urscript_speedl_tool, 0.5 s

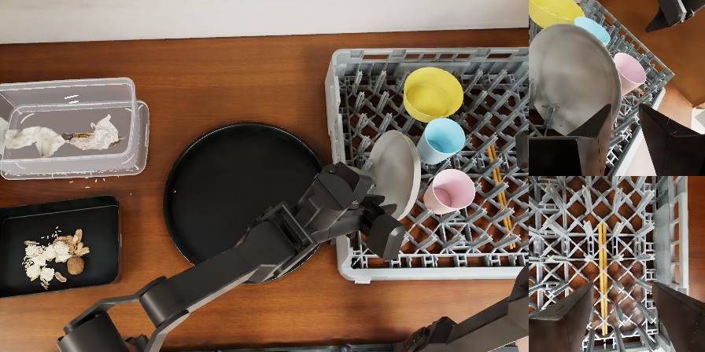R 513 706 323, 9 95 31, 100 -10 -1, 49. L 202 704 228, 84 41 35, 53 -51 -68, 24. Camera 905, 0 93 37, 100 0 0

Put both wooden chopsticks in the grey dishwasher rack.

speedl(in_tool([0.000, 0.000, 0.000, 0.00, 0.00, 0.00]), a=5) # right
rq_move(109) # right
speedl(in_tool([0.014, 0.009, -0.045, 0.00, 0.01, 0.00]), a=5) # left
rq_move(107) # left
